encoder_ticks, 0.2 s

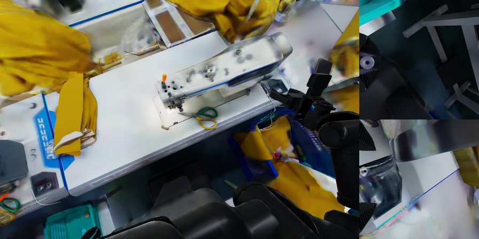R joints 57 -41 -66 -116 -75 52 -7, 269 -662 65, 64 -30 -71, -42 -91 1, 77. L joints 93 54 22 -92 35 -31 -33, 1 427 -122, 36 -54 -76, -62 -75 24, 19. Camera 204 -117 699, 19 -8 -98, -40 -92 0
2694,1584,1295,723,1198,2634,1969,77,3110,2667,2293,1000,2451,1693,1668,19

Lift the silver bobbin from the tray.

2694,1584,1295,723,1198,2634,1969,78,3176,2700,2342,1032,2459,1683,1691,0
